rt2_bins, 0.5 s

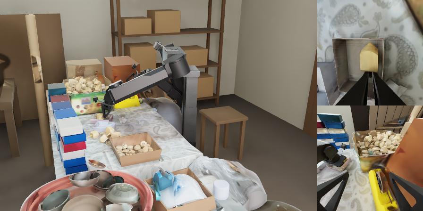R 400 -215 196, 93 0 -37, 1 -100 3, 99. L 554 -17 27, 28 8 -96, -25 -96 -16, 9. Base. Camera 387 1969 816, -9 -94 -34, -100 9 0

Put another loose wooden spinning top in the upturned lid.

0 128 128 128 128 128 128 2 129 125 129 127 128 129 219 128 128 128
